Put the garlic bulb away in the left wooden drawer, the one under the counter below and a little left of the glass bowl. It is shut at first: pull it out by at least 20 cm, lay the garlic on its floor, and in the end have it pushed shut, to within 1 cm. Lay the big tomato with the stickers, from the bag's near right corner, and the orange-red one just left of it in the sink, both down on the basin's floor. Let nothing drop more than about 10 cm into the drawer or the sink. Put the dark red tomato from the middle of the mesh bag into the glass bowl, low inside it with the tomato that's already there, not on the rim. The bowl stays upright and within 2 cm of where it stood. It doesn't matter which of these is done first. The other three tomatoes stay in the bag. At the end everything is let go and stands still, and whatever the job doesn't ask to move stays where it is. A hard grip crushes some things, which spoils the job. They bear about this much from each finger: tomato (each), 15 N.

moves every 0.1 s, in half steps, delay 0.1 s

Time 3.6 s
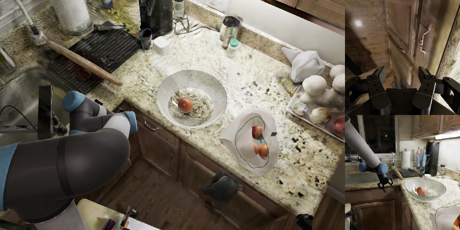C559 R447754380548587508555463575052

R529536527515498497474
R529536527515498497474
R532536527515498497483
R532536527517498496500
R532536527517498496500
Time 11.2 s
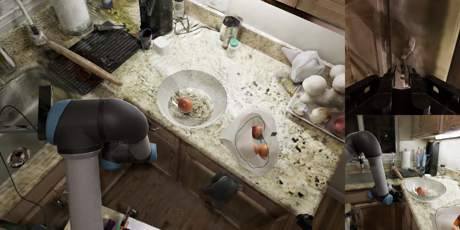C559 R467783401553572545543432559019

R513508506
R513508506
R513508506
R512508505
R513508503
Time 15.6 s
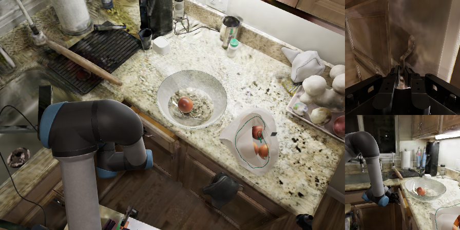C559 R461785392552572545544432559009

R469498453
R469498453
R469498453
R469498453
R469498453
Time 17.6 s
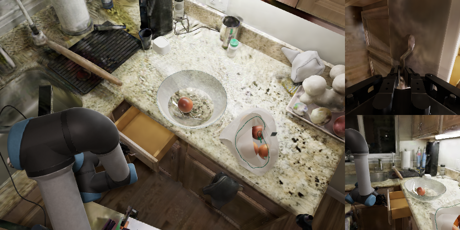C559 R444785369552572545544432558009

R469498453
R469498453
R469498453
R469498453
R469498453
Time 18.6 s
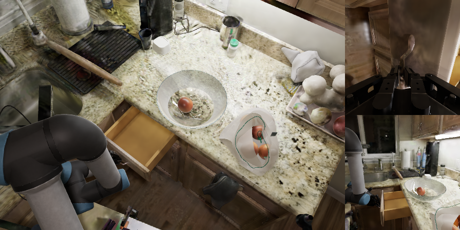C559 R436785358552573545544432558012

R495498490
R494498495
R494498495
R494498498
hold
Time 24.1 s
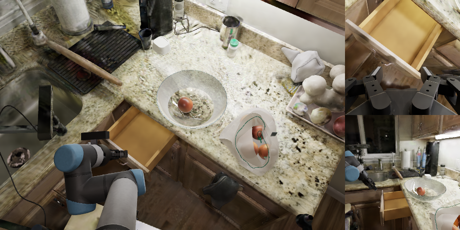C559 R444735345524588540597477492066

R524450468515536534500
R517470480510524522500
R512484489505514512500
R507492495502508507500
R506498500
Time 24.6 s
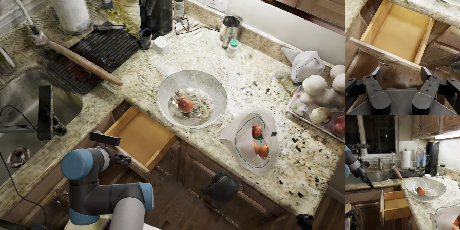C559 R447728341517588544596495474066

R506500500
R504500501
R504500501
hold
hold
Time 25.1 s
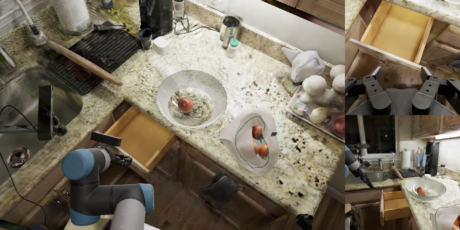C559 R448727341516588544596496473066

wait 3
R502498507
R510492525500502500500
R524482552499506502500
R544470587497510500500
R565458624496516502500
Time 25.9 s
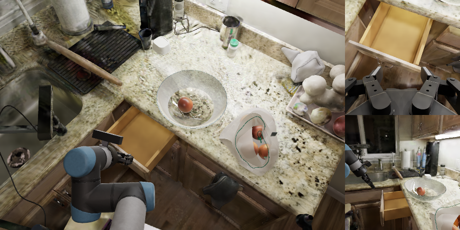C559 R449727343517589543596496471066

R593450659493520502500
R626444689492526503500
R663444710492530503500
R637456666493524502500
R667460677492526503500
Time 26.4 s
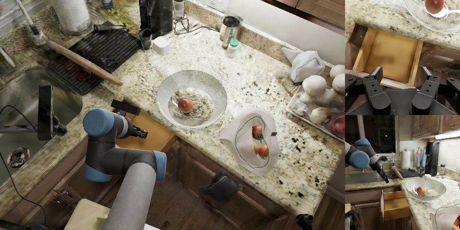C559 R466719370521590537591496460066

R702464683492528503500
R668474646493522505500
R711476656493526505500
R754484656492530506500
R711490622493524505500
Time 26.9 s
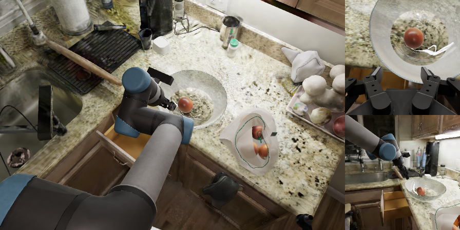C559 R490715391523592532586496449066

R757496624492528506500
R694500587495520506500
R742508586495524506500
R790518579494528508500
R742516559495524506500
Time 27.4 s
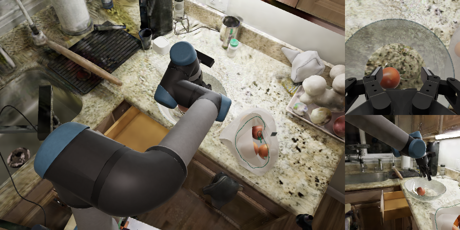C559 R524714408524594525579496438066

R783526547495528506500
R709522529496520505500
R750532516496524507500
R782540499496526507500
R731536494498522506500
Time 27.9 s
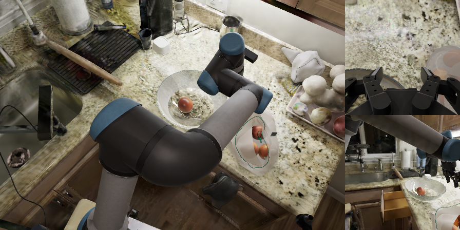C559 R562717415524595520570497429066

R754544477496524507500
R758550460498524509500
R704542464498518506500
R710546451499520507500
R700546442498518506500
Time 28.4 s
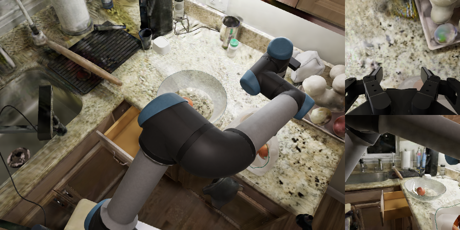C559 R599723412522596515561499421066

R691548437498518506500
R668544438499516504500
R627536450499512504500
R584524466500508503500
R548516481
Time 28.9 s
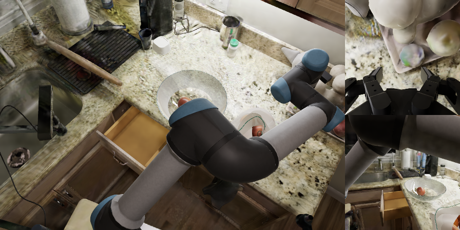C559 R626729403521597513554500416066

R525510490
R511506496
R506504500
R503504500
hold
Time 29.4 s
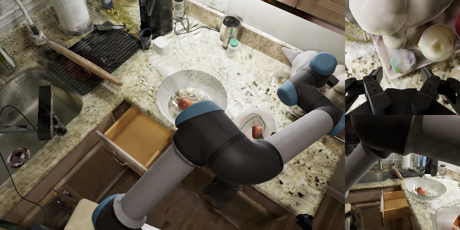C559 R630730401520597513553500415066

hold
hold
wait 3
R503510503
R507520504
R512532505
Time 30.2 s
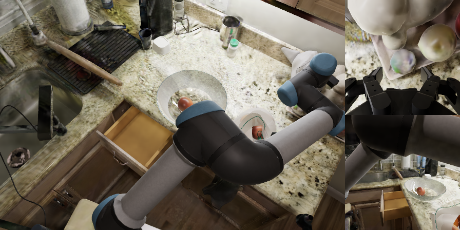C559 R630731401520597513553500415066

R516538506
R516542506
R516544506
R516546506
R515546507
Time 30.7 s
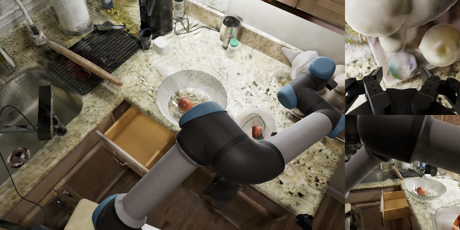C559 R632737402520597513553500415066

R513548506
R510540506
R509534505
R507528504
R506522502
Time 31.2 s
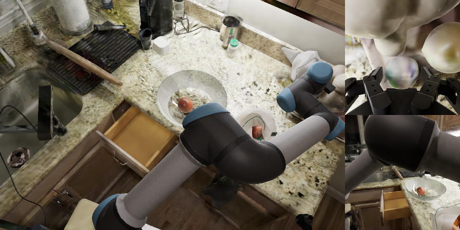C559 R634743403520597513553500415066

R504516501
R504512501
R503508500
R501506498
R501504498
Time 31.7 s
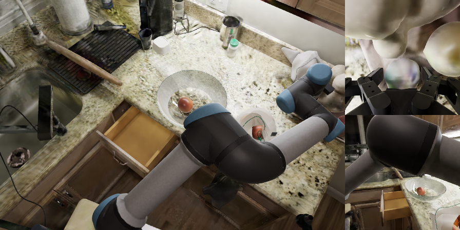C559 R634745404520597513553500415066

R501504498500500500460
R500504500500500500460
R500502500500500500460
hold
R497500500500500500460
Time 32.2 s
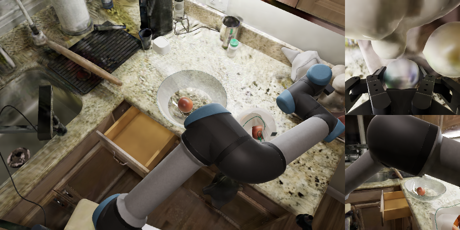C559 R635746403521597513553500415052

R497500500500500500460
R497500500500500500460
R497500500500500500460
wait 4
R496486499
R493476496
R491464495
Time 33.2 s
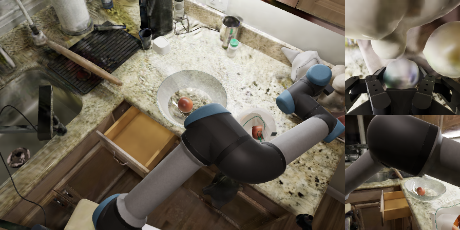C559 R635746403521597513553500415052

R488454492
R488448492501498498490
R488446492
R487444491504496495490
R485444490505494494490
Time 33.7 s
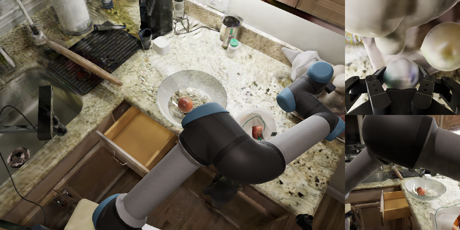C559 R633740402521597513553500415052

R485444487506494492490
R485446487506492490490
R485448484509492487490
R483448483510490485490
R483450480511488483490
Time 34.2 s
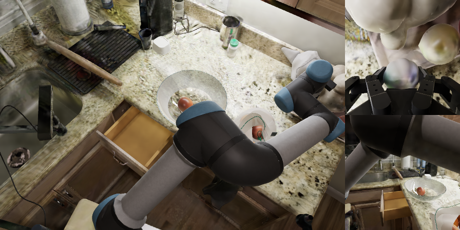C559 R630734401524596516556500417052

R483450480513486482490
R481450479514486480490
R486456483513488485490
R484456481513488485490
R484456481513486485490
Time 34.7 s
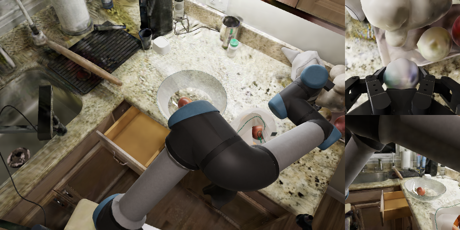C559 R628728398530592524561500421052

R485460484510488485490
R489468488508490488490
R494476492505494491490
R497482495504498495490
R500486497
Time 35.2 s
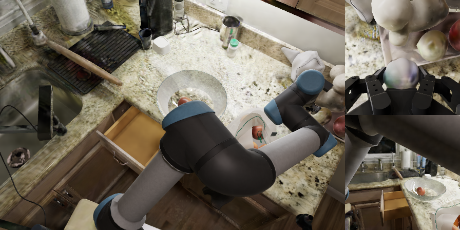C559 R625725396534589530566500425052

R501488498
R501488498
R501490498
R501492498
R501496498
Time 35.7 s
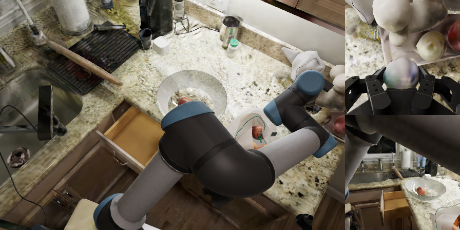C559 R625723396535589531566500425052

hold
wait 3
R480500512
R426494537499496504490
R340484574498494509490
R233474606496488517490
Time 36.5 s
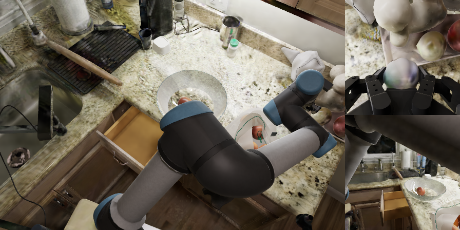C559 R623723396535589531566501425052

R259478594495490515490
R310484572495492512490
R247480571494490513490
R300484553495492512490
R191478557491488516490
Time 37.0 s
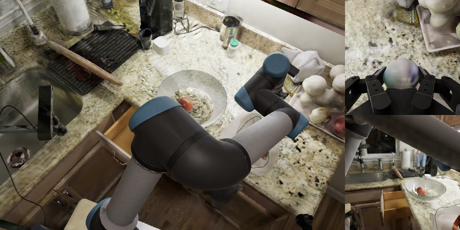C559 R588719410526592530569504427052

R248482543492490512490
R150480528489488517490
R223484516490490512490
R289490507492492509490
R218488483488488511490
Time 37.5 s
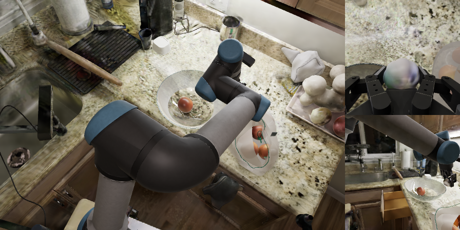C559 R550716415519594528571506430052

R277492481491490508490
R181490446485488511490
R245494451488490508490
R183496409484488510490
R257498421486490507490
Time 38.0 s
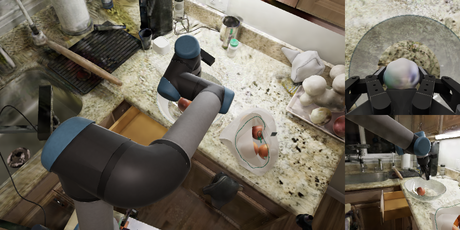C559 R513715411513596523574506433052

R218500383484488507490
R287502405486490504490
R266504374485488503490
R326504399489490501490
R317506378487490500490
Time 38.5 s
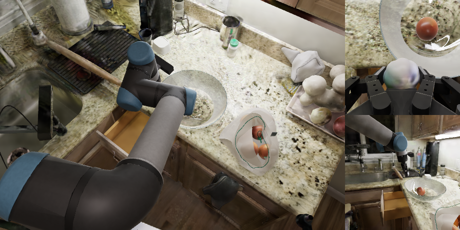C559 R476714396509598517577504436052

R333508376487490500490
R359508388490492499490
R398506416493494499490
R436504446496496499490
R463504469
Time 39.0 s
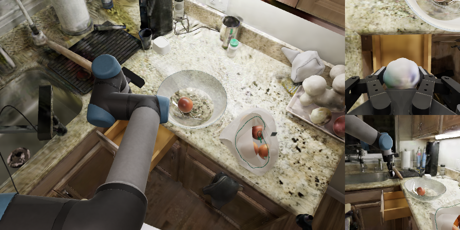C559 R454715380508599512579501439052

R479502485
R487502491
R491502495
R494502498
hold
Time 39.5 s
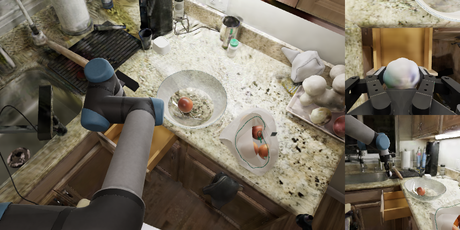C559 R451715377509599511580500440052

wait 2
R503500503
R503500503
R503500503
R503500503
R503500503
R503500503
R505508507
R506536518
R507578532
R508628546
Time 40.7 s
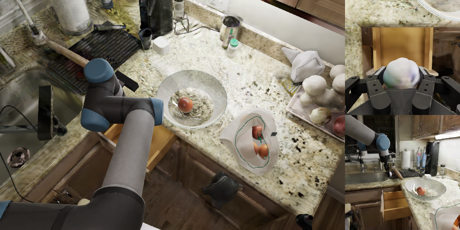C559 R451717378509599511580500440052

R510678550
R511720549
R513750537
R510700522
R510708506
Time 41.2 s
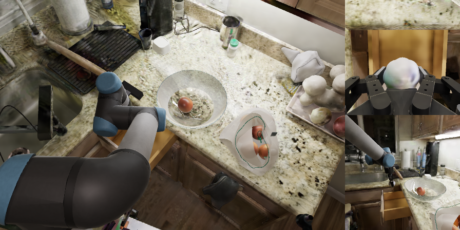C559 R452743386509599512580500440052

R508708491
R508714478
R507706467
R507678461
R504634464
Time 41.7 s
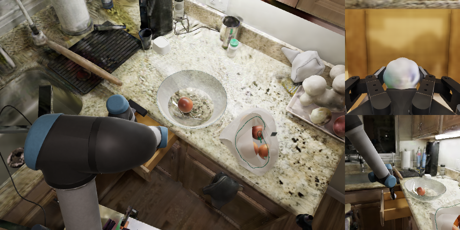C559 R453774385509599512580500440052

R503588471
R501552480
R502528488
R502514491
R502506494
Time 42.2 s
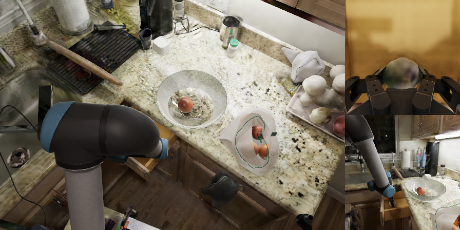C559 R453787382509599512580500440052

R501504496
hold
hold
hold
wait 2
R500498500500500500518
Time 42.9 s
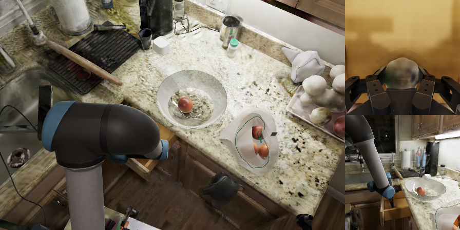C559 R454788381509599511580500440052

R500498500500500500518
R500498500500500500518
R499498502500500500518
R499498502500500500516
hold
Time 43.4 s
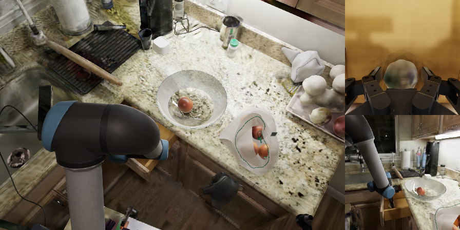C559 R454788381509599511580500440069

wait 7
R500488500
R498476499
R498464496
R498458496
R497454495
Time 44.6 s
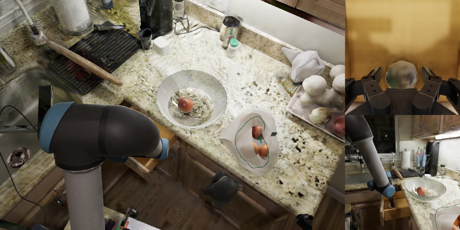C559 R454785382509599511580500440070

R497452492
R497452492
R495452490
R495454490
R493454489
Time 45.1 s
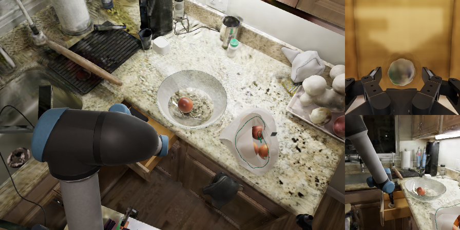C559 R454777381509599512580500440070

R493454489
R492454488
R489454485
R487456481
R486458480
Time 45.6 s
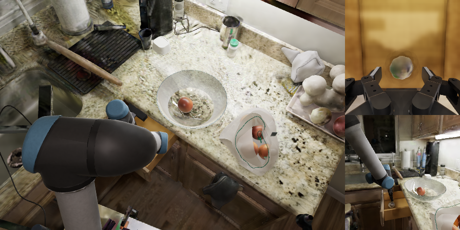C559 R453771381509599512580500440070

R482462474501498498500
R481466470
R478468468503498497500
R474476462504500495460
R471482460504500495460
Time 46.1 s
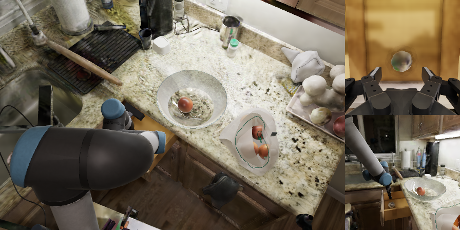C559 R451765378509599513580500440070

R470486458504500495460
R468490457505500497490
R468494457505498497460
R468498457505498497469
R467500456507498495482
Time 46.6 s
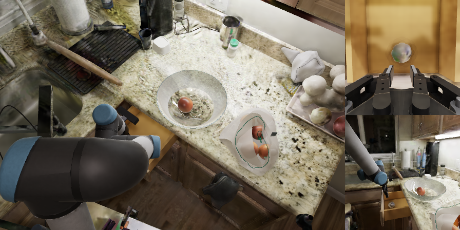C559 R447762372511598515580500440030

R468502454505500494483
R468504454505500494493
R468504454505500494500
R468504454505500497500
R470504456505498497500
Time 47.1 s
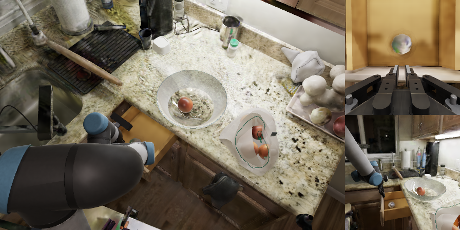C559 R442762366514597518580500440013

R468506457505498497500
R468508457505498497500
R468510457505500494500
R470512456505500494500
R471518457505500494500
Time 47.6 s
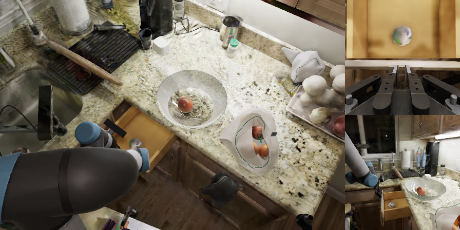C559 R438763361515596521580500440013

R473524458504500495500
R474528462
R477536465503498497500
R481540470
R484544473
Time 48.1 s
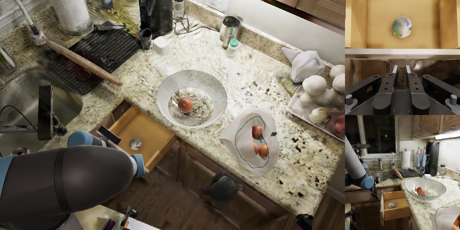C559 R434766356518596524580500440013

R488548480
R491552482501500498500
R495554488
R496554489
R498554490
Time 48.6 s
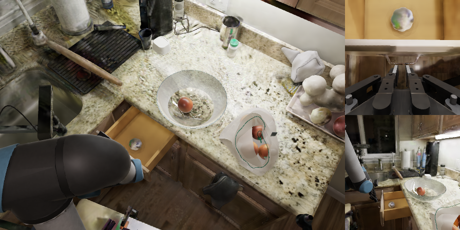C559 R432773354518595525580501440013

R498554490
R498554490
R498554490
R499554492
R498554493
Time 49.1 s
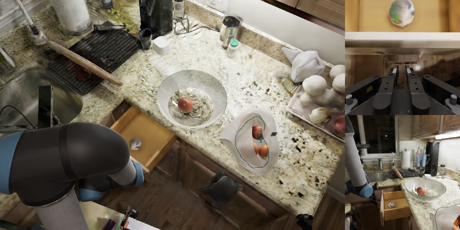C559 R432779353518595525580501440013

R498554496
R505548504501498498500
R509544511503498497500
R517532520505498494500
R524522528508500494500
